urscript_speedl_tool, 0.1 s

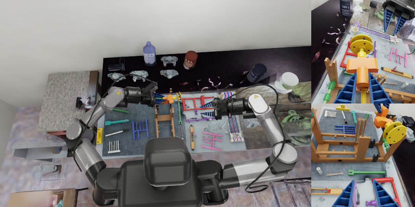R 251 941 352, -81 58 11, 1 -17 99, 30. L 31 918 417, 91 40 11, 20 -20 -96, 18. Camera 1133, -2 92 39, 100 2 0

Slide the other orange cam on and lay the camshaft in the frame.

speedl(in_tool([-0.131, -0.029, 0.000, 0.01, 0.11, 0.44]), a=5) # right
rq_move(175) # right
speedl(in_tool([-0.217, -0.075, 0.052, -0.08, -0.09, 0.59]), a=5) # left
rq_move(255) # left
